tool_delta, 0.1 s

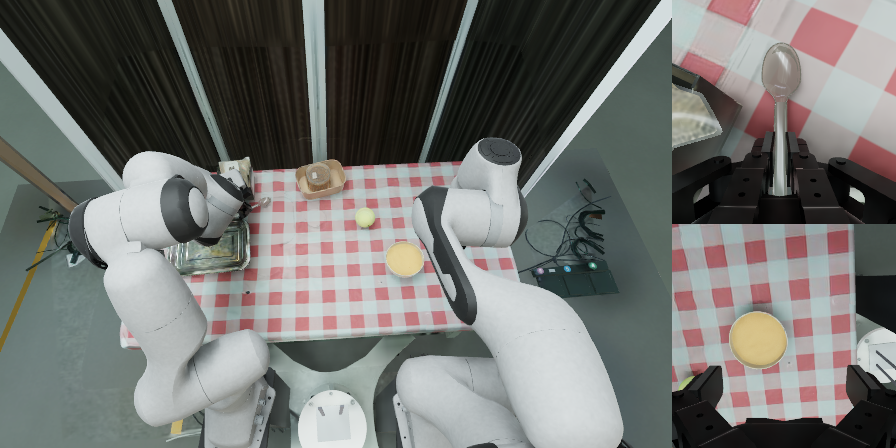R 261 837 419, -2 100 2, -5 2 -100, 85. L -294 1130 672, 29 92 27, 49 10 -86, 8. Camera 1160, 0 88 48, 100 0 0

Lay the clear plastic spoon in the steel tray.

R511502500500500504500 L502499484504499502492
